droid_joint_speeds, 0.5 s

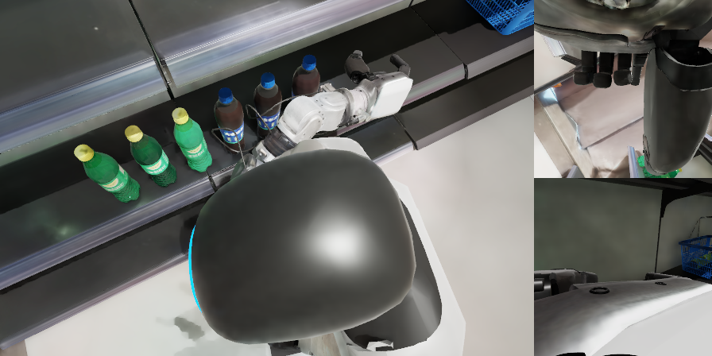R joints -62 -25 -124 -48 -62 54 -1, -190 -431 256, -29 -96 -5, -96 29 -2, 62, tips -46 64 198, -47 142 205, -40 77 130, -64 82 125, -80 90 121. L joints -8 25 -13 9 0 -22 46, 310 195 156, 84 -52 -15, 54 81 24, 104, tips 6 43 197, 11 170 209, 21 89 128, 40 92 130, 61 100 128. Camera 114 28 785, -6 -38 -92, -99 14 0

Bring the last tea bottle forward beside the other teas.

[0.06, 0.00, -0.22, 0.02, 0.09, -0.11, 0.14, 0.35, 0.000, 0.000, 0.000, 0.000, 0.000, 0.000, 0.000, 0.000, 0.000, 0.000, 0.000, 0.000, 0.000, 0.000, 0.000, 0.00, 0.00, 0.00, 0.00, 0.00, 0.00, 0.00, 0.00, 0.000, 0.000, 0.000, 0.000, 0.000, 0.000, 0.000, 0.000, 0.000, 0.000, 0.000, 0.000, 0.000, 0.000, 0.000]
